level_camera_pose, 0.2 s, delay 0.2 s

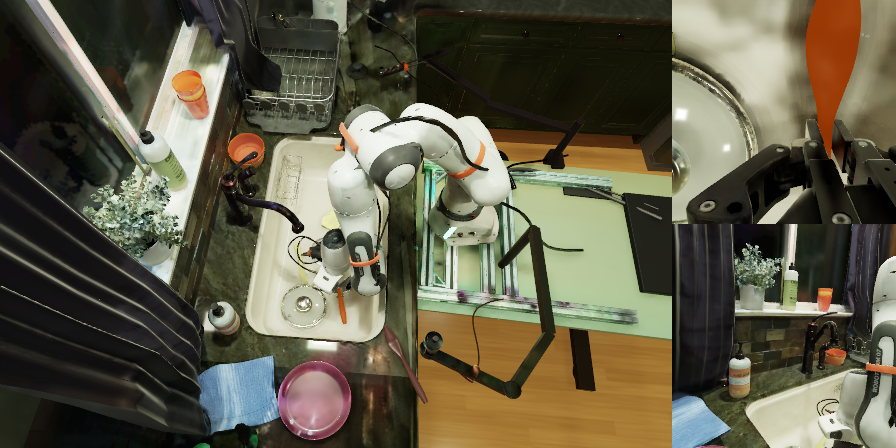R -6 1414 455, 3 99 -14, 99 0 17, 14. Camera 1221, -1 89 45, 100 1 0
R498854364503599486599500517014

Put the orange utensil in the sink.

R496856364502599486598500518000
